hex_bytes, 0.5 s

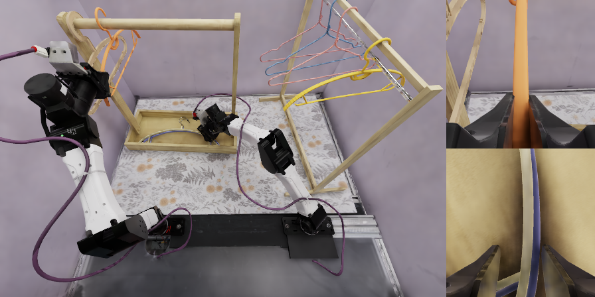R -103 822 570, -61 73 31, 47 2 88, 31. L -366 359 481, 1 -8 100, 100 1 -1, 10. Camera 850, -2 86 52, 100 2 0

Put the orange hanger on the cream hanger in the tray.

8AC8107097EC8437EB9E18977EC5EF8037F47FAFFF
